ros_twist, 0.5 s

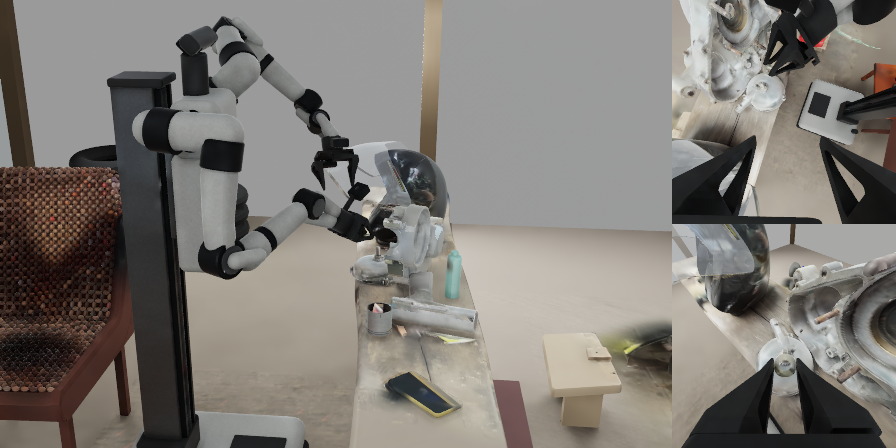R 369 169 122, 58 61 -54, 73 -68 1, 27. L 278 303 211, 21 -54 -82, -94 -35 -1, 77. Camera 509 -1747 851, -11 93 -34, 99 11 0

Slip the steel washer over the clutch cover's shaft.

right_twist: {linear: {x: 0.029, y: 0.032, z: -0.004}, angular: {x: -0.01, y: 0.00, z: 0.01}}
right_gripper: {position: 0.019}
left_twist: {linear: {x: 0.000, y: 0.000, z: 0.000}, angular: {x: 0.00, y: 0.00, z: 0.00}}
left_gripper: {position: 0.079}
